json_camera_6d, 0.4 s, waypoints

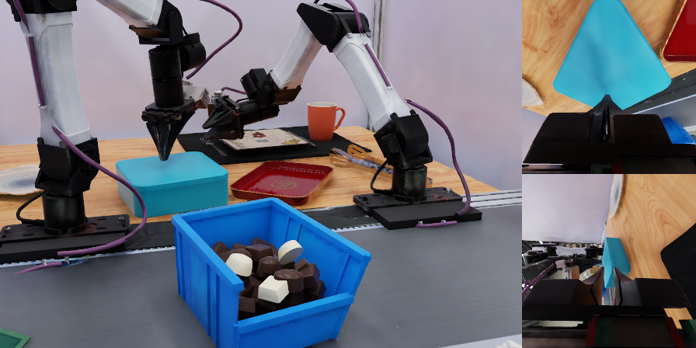R -124 -102 1244, -89 28 -37, 7 87 49, 22. L -186 -41 1051, 5 91 41, 93 11 -35, 0. Camera 354, 0 -96 -29
{"right": {"position": [-0.124, -0.102, 1.244], "rotation": [-0.457, -0.409, 0.790, 0.070, 0.869, 0.490], "gripper": 0.022}, "left": {"position": [-0.186, -0.041, 1.051], "rotation": [0.368, -0.400, 0.840, 0.929, 0.112, -0.353], "gripper": 0.000}}

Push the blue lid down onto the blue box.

{"right": {"position": [-0.126, -0.113, 1.258], "rotation": [-0.465, -0.396, 0.792, 0.074, 0.874, 0.480], "gripper": 0.022}, "left": {"position": [-0.178, -0.050, 1.076], "rotation": [0.332, -0.420, 0.845, 0.942, 0.100, -0.320], "gripper": 0.000}}
